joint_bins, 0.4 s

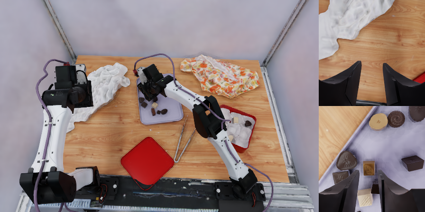R joints 41 145 126 -31 -4 -6, 458 105 42, 42 47 -77, 75 -66 1, 30. L joints 5 68 71 -54 -1 -1, 288 335 240, 63 7 -77, 12 -99 0, 32. Camera -168 14 976, 51 3 -86, 4 -100 -1

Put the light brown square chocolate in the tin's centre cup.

128 131 131 125 127 128 88 128 128 128 128 128 128 92
